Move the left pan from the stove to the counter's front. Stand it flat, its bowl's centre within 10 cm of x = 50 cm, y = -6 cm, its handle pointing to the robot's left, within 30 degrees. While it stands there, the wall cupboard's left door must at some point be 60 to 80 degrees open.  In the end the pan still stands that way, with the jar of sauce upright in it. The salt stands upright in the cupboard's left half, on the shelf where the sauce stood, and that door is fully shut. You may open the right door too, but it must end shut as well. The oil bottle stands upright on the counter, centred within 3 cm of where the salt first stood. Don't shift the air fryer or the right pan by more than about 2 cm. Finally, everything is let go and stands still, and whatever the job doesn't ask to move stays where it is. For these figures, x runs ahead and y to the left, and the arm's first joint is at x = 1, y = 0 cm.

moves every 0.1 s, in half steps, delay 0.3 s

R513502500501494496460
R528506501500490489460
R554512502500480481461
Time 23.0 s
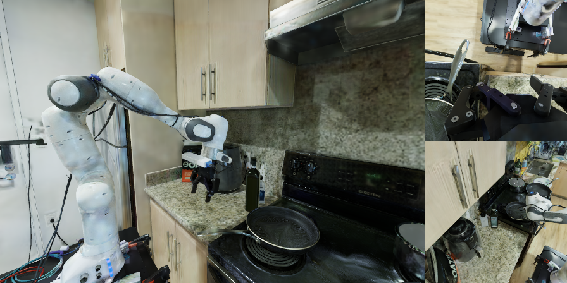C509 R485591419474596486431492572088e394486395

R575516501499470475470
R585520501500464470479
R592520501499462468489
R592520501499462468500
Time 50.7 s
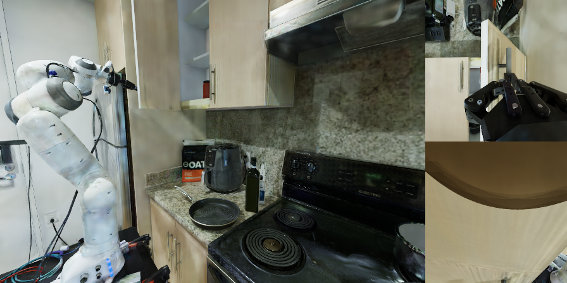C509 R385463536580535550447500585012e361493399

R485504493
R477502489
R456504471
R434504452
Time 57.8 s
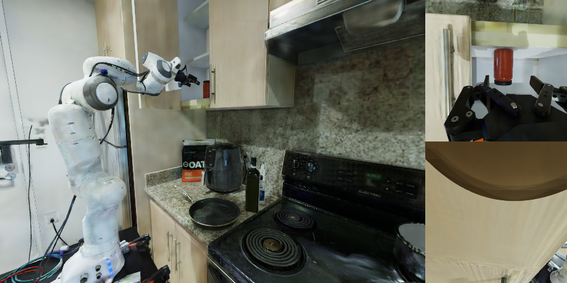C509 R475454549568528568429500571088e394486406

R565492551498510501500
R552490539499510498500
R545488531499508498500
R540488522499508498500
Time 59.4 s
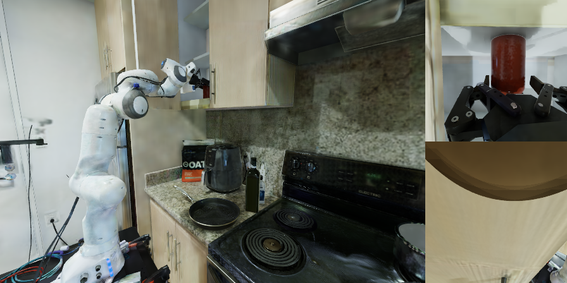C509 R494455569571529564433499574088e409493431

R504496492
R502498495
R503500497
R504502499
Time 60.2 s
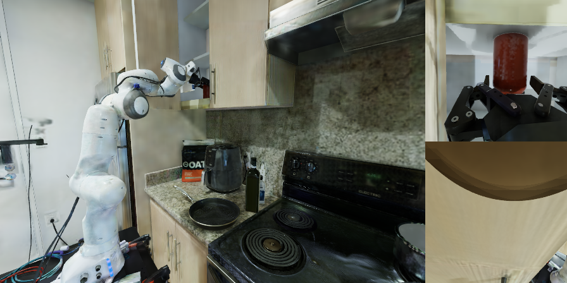C509 R494454568572530562434501575088e409493432

hold
hold
hold
hold
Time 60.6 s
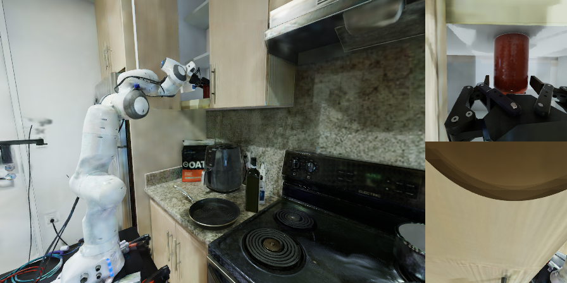C509 R495454568572530562435501576088e409493432

R500500500502500499460
R500500500502500499460
R500500500500500500460
R498500501500498500460
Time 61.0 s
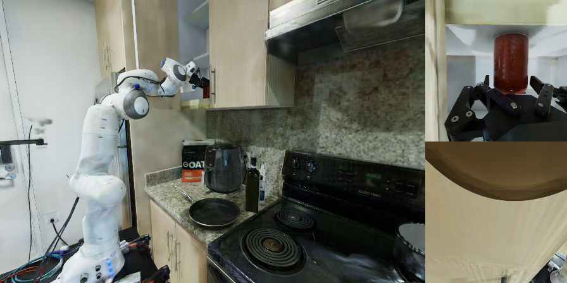C509 R495454568572530562435500576087e409493432

R498500501500498500460
R498500501500498500460
R498500501500498500460
hold
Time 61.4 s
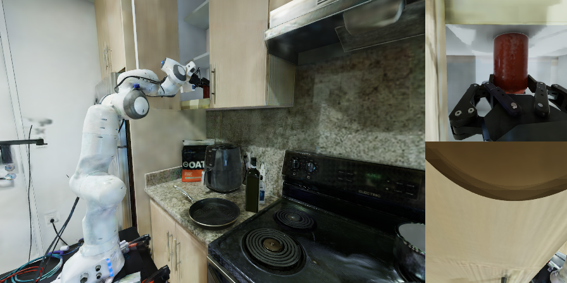C509 R495454568573529562435500576072e409493432

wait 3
R497486499
R495472498
R475462477499496498490
R453454459499494498490
R446450449
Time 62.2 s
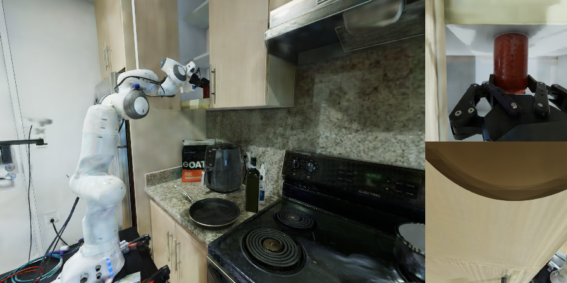C509 R494454568572530562435499576072e409493431

R431460431
R423474422497504499490
R416488415497508499490
R430494425497510499490
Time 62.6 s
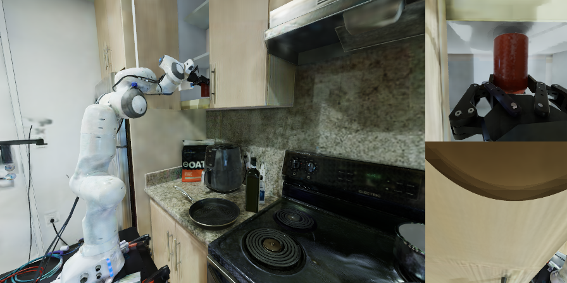C509 R490450566570529565433499574072e407492429

R433506420497516499490
R435514413500520500490
R441516413500522500490
R460534412502526499490
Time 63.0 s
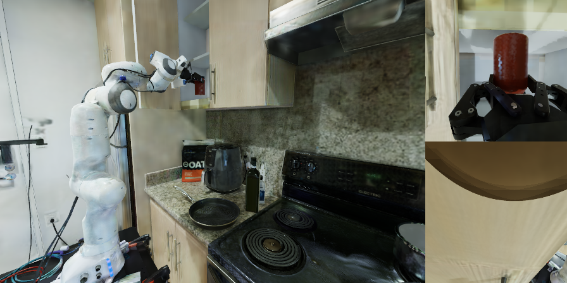C509 R480448559571529564433500574072e401488419

R481548411501528497490
R499558413501528497490
R513566417503528497490
R521566416503528497490
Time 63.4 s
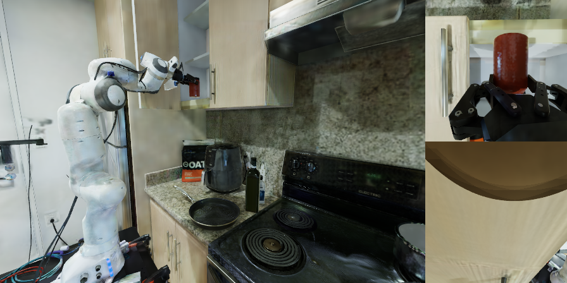C509 R472453551575531558439500579072e394487411

R523566417503530497490
R518546427502524495490
R517542430504524494490
R518542427504526494490
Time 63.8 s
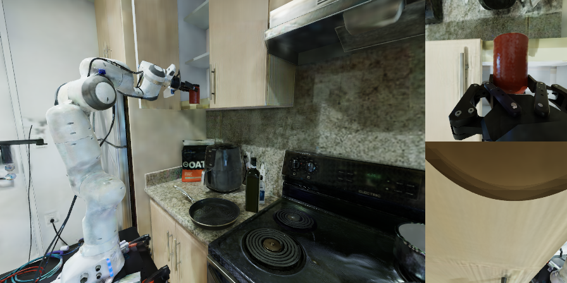C509 R473466543581532549448500585072e390486404

R522548424504528494490
R518534432504524494490
R518534432504524492490
R519534429505524492490
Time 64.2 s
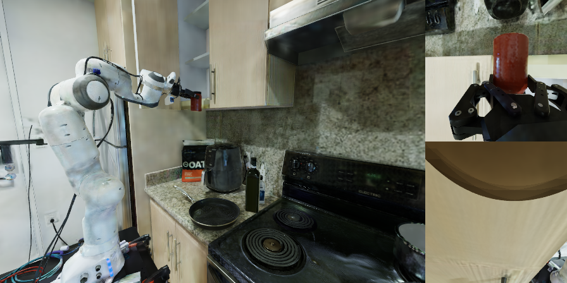C509 R477478537585533541456500590072e387486401

R522542426505526492490
R517528434505524492490
R519530434503524490490
R518530432503526490490
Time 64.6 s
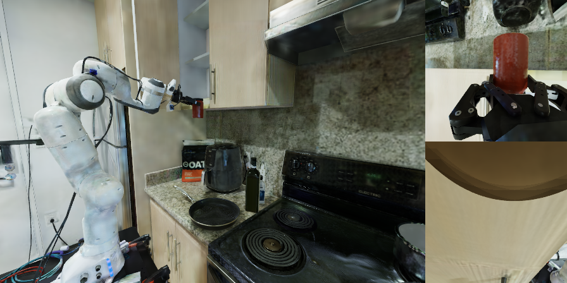C509 R480489531588533534464500593072e384487398

R521536429505526490490
R518522438505522490490
R519524436505524490490
R520526433504524488490
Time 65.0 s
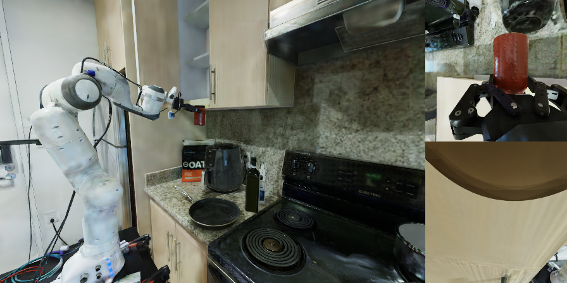C509 R483500525591534525473501596072e382487397

R522532431504526488490
R517520441504522488490
R518520438504522488490
R518522438504524488490
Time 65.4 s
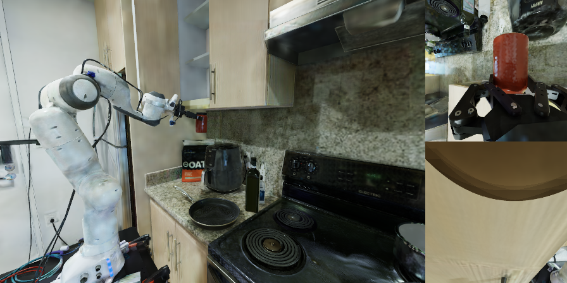C509 R486511519592534517482501598072e381487397

R520528433503524486490
R518516445503520486490
R518518445503520486490
R518522445503520486490
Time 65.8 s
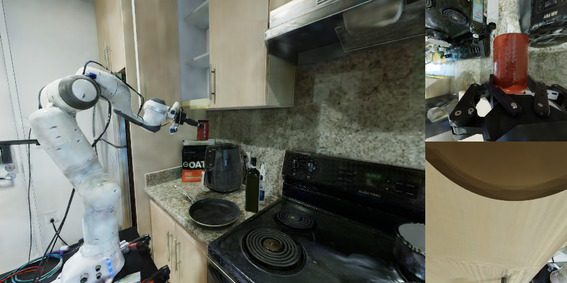C509 R488522513593535509491501600072e381487398

R519530442503522486490
R517518452502518489490
R517520453502516489490
R518522451503516486490
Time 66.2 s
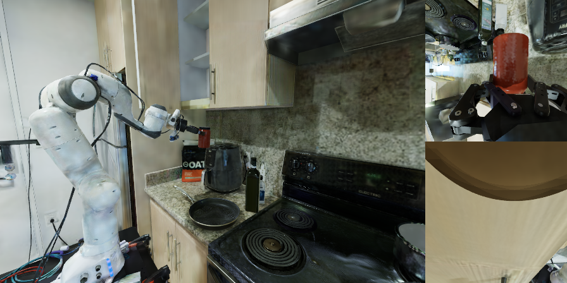C509 R490532506594534501499501600072e380487398

R521530446503516486490
R518518455502514487490
R515522454502514487490
R515522454501514485490
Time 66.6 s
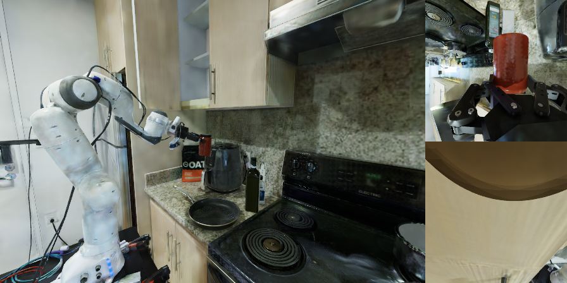C509 R492542500594535495505501600072e381487399

R516530450503514484490
R515518459501512485490
R516520456501510485490
R516522456501510485490
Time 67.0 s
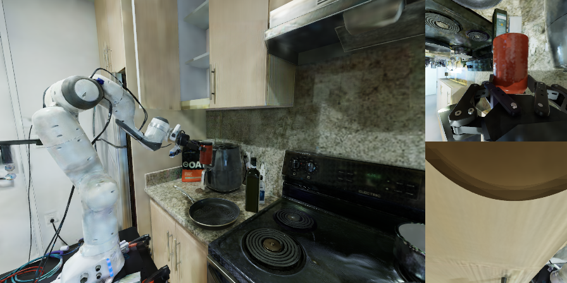C509 R493553493593535490511502599072e381487401

R515530452503510484490
R513518459503508484490
R513520459501506485490
R515522459501506485490
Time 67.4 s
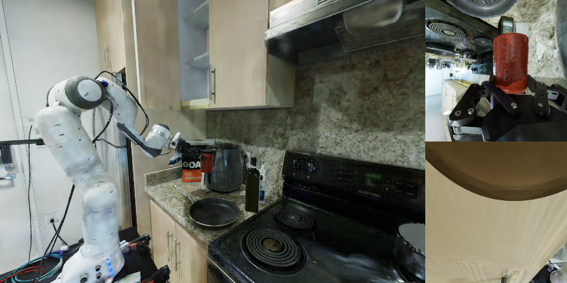C509 R494564487592535486515502599072e383487402

R515530454501508485490
R514518463503506484490
R516520462501506485490
R516522462503506484490
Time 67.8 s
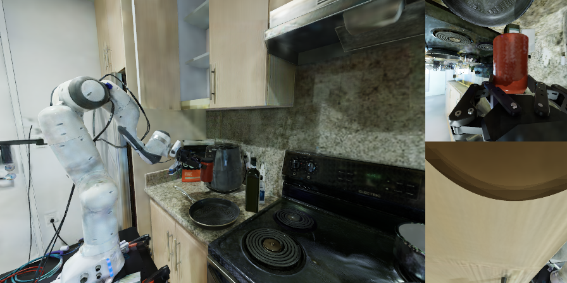C509 R494574481592535483517502598072e385487404

R519530457501506485490
R518520466501506485490
R519524465501506485490
R519526465503506484490
